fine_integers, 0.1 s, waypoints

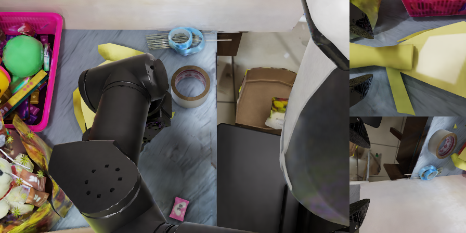R 23 -292 103, 69 -38 -62, 10 -80 59, 92. L 417 18 38, 45 19 -87, -86 -17 -48, 68. Camera 203 253 967, 8 -35 -93, -98 -22 0
2322,-29210,10316,23822,4317,9114,9240,41687,1766,3764,-20880,16743,-3364,6757

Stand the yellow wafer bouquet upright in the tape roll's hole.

2299,-29223,10324,23909,4263,9213,9240,41984,1909,2947,-20857,16730,-3407,6796
